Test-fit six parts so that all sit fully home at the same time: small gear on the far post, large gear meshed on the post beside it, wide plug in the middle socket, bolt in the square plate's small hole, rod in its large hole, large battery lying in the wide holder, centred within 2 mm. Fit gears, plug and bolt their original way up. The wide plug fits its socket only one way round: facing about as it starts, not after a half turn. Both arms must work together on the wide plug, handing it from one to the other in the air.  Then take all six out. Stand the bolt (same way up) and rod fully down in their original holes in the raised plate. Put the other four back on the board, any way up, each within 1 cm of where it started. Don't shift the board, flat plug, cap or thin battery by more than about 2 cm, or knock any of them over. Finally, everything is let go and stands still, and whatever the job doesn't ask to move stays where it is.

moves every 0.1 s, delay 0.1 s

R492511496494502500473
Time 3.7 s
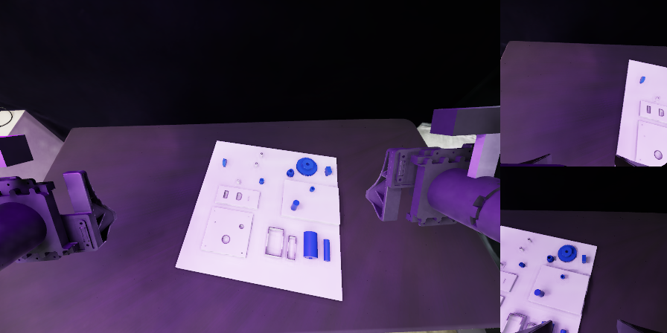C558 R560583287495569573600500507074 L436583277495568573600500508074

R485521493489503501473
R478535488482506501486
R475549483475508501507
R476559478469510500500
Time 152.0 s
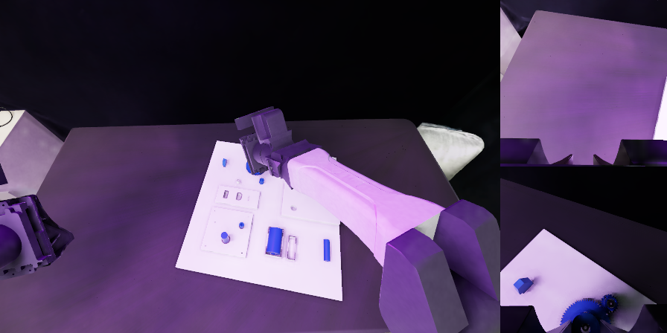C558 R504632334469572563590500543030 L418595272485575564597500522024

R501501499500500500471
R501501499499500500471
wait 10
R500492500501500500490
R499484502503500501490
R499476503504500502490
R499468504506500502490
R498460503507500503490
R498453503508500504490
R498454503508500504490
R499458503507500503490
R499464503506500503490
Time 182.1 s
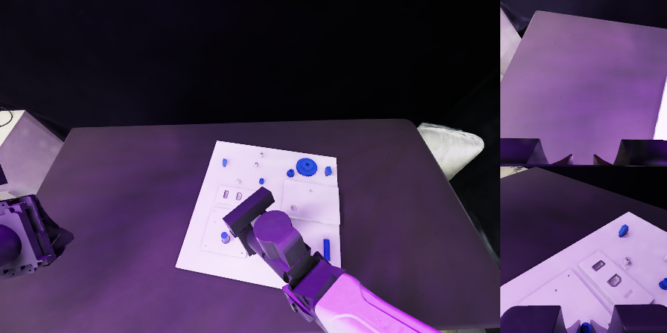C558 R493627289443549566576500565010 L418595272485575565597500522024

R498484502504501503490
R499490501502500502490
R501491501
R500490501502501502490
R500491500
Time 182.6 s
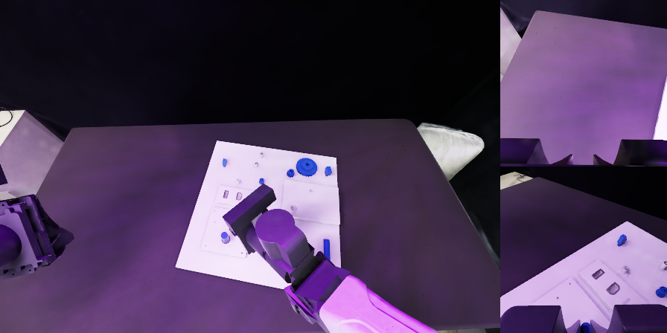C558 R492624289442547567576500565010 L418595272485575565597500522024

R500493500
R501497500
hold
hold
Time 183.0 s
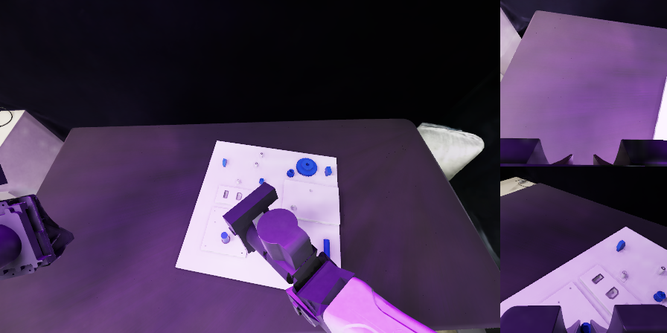C558 R492622289441545568576500565010 L418595272485575565597500522024

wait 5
R512492507500504501490
R524483514500507501490
R535484519498510500490
R545492522495513498490
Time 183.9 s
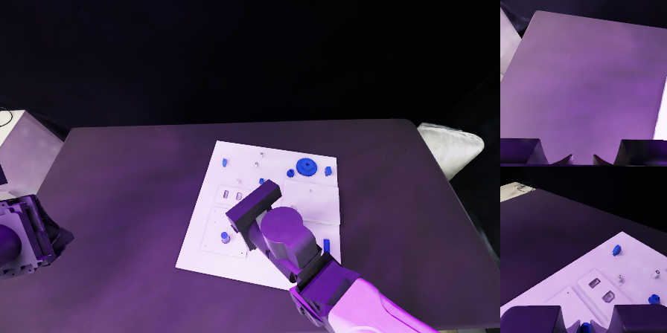C558 R494617292442541570577500563010 L418595272485575565597500522024

R547505520491513495490
R545511518489512494490
R544509518489512494490
R544505519490512495490
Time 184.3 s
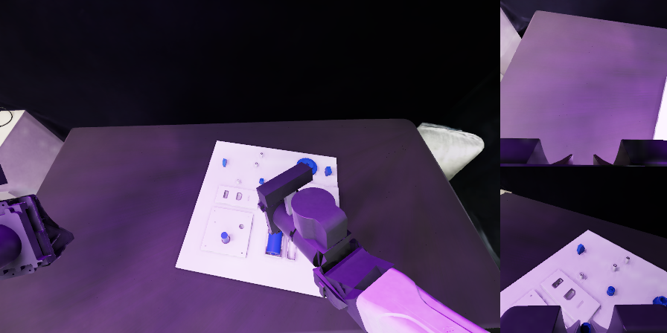C558 R509616299454545576586501552010 L418595272485575565597500522024

R543504519490512496490
R544504518490512496490
R544506517489512496490
R544509516489512495490
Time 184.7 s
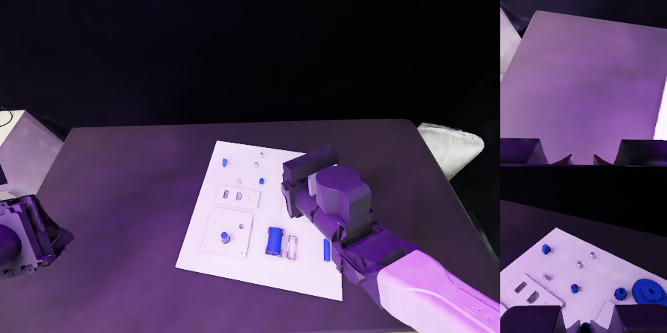C558 R522615306465550580592501539010 L418595272485575565597500522024

R541512515488511495490
R537516512488510495490
R526520506488507496490
R522526501487505496490
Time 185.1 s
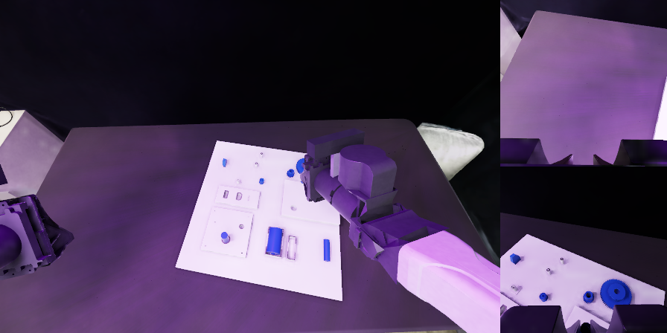C558 R533612313475552581596501529010 L418595272485575565597500522024

R520529500487504496490
R520529501488504496490
R517525501489504496490
R512523499490502496490
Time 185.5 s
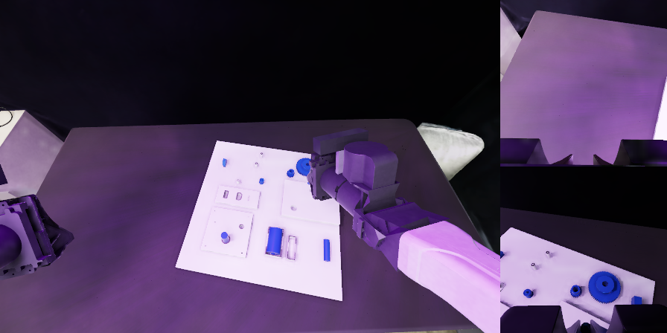C558 R538616313479558579597501525010 L418595272485575565597500522024

R509521499491501497490
R509522499491501497490
R510523498491501497490
R509523498491501497490
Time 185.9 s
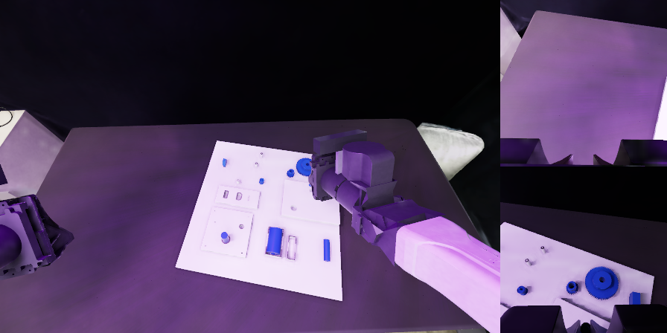C558 R539619313480560577597501524010 L418595272485575565597500522024

R509523498491501497490
R508520498492501497490
R507517498493501497490
R507514499493501497490
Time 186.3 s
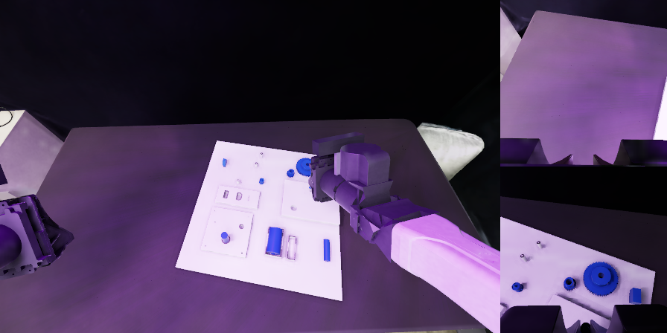C558 R540622313481562576597501523010 L418595272485575565597500522024

R507514499494501498490
R507513499494501498490
R507514499494501498490
R506512498494500498490
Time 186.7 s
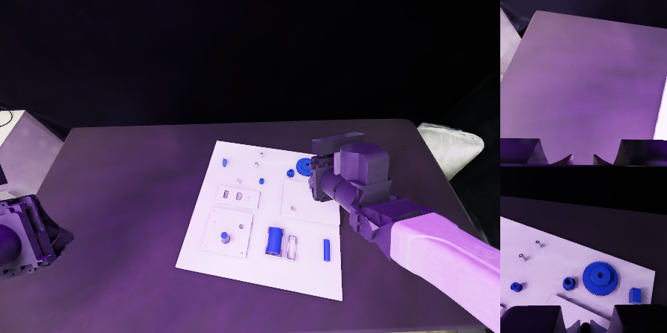C558 R540623313482563575597501523010 L418595272485575565597500522024

R504508498496500498490
R502504498
hold
hold
